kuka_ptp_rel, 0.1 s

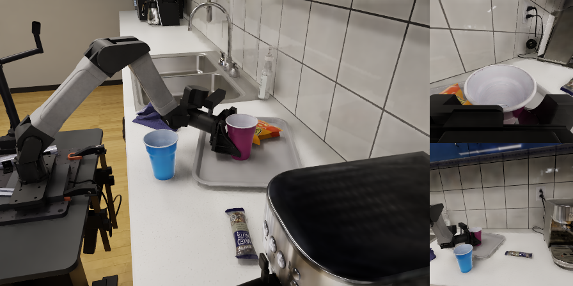R joints 17 141 75 49 56 15, 555 30 30, 76 -63 -16, -64 -77 -1, 66. Camera 269 -740 524, 22 84 -50, 97 -26 0

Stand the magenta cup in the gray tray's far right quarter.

PTP_REL {A1 0.03, A2 -1.24, A3 -0.14, A4 -1.12, A5 0.03, A6 0.02}
GRIP(67.4)
